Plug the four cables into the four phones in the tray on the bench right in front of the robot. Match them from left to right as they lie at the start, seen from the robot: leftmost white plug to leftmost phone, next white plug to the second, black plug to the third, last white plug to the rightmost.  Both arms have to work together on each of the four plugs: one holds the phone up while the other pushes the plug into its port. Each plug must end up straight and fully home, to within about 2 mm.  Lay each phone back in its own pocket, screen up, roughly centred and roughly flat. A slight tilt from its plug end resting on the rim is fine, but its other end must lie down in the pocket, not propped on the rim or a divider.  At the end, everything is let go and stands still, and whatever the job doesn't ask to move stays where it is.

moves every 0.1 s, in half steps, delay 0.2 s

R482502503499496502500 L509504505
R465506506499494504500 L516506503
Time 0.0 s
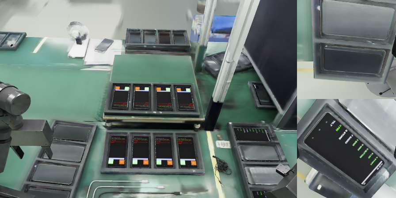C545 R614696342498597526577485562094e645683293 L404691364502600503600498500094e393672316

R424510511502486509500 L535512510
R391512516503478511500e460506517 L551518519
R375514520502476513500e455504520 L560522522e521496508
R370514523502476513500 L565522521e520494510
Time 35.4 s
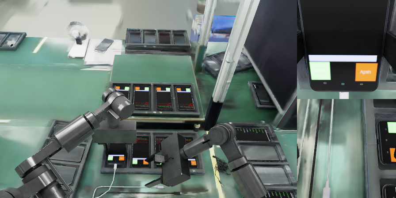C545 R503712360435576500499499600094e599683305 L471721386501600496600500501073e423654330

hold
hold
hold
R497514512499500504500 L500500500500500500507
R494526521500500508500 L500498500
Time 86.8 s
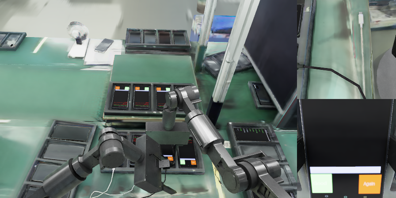C545 R522722388501600499600499500073e561642322 L526703350564577501499502400094e418679311

L522518519
R500498500500500500516 L537532532
R500498500500500500516 L548542541
R506486502500500500505 L552544544
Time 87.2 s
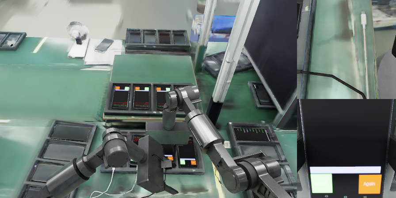C545 R522722388501600499600499500084e561642322 L530708353564577500499501400094e422678312

R510474501 L552544544
R544482500 L533528528
R579494502 L519510514e502484515
R593502502499502502500 L507504506e492488514
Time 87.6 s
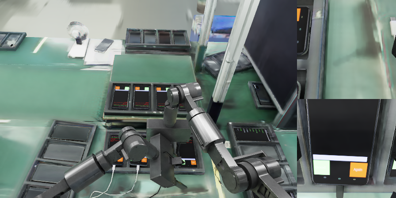C545 R525717389500600500600500501090e563645322 L540716362564577500499501400094e429675314

R591502502
R572498502
R554500501e541526504
R527508502e529518502 L501506498
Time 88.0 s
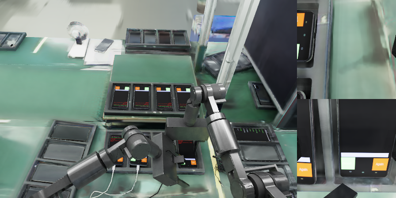C545 R544717390500600500600500500090e571655320 L541716363564577501499502400094e430673315

R508516500 L501510498
R500516500 L499512498
R501514498 L499512496
R501506498 L499506498
